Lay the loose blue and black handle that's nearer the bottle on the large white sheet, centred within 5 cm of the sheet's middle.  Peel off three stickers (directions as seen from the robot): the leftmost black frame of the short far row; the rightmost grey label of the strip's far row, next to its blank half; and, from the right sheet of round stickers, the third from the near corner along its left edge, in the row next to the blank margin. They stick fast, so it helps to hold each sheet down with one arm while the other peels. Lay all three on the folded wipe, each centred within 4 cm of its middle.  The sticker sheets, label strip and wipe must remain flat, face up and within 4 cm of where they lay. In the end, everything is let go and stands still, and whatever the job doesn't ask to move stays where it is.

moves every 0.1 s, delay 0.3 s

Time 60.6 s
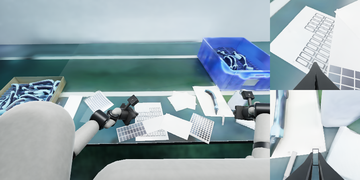C543 R645653363509581558599499485009e589599269 L507654357567562541554498416000e439592261

R521500497 L497499479500496499500
R511502500 L497502485500498499500
R506506500 L499500489501498499500
R506509497 L500498491
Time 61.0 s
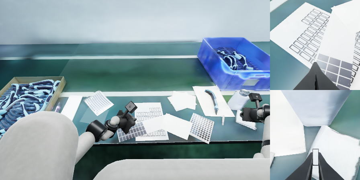C543 R653655362509581558599500485009e592595271 L504653348563561549562500421000e436592252

R506506498 L501499490
R505503499 L501498493501499499500
R505503500 L501496495
R505503499 L502496495
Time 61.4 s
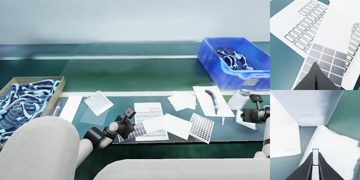C543 R654658362508581558599501485009e593594272 L502655344561561550563501422000e435592248

R505504499 L501497495
R505504499 L501496496501499498500
R505502499500502500514 L502494499
R504500498500501500513 L503494500
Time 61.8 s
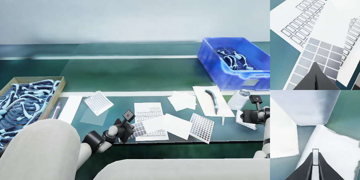C543 R655660363507581559599501485009e594593273 L501656342560561551564501423000e434592246

R503500498500501499509 L504493502
R503500498 L503493502
R503500499 L503493502
R503499499 L503493502
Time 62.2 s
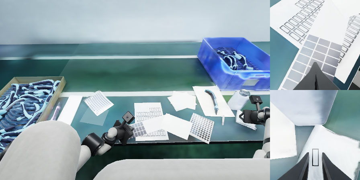C543 R655660363508581559599502485021e594593274 L501657341560561552565501424000e434592245

R502500499 L502495502
R502500499 L501497501
L501497501
L501498501
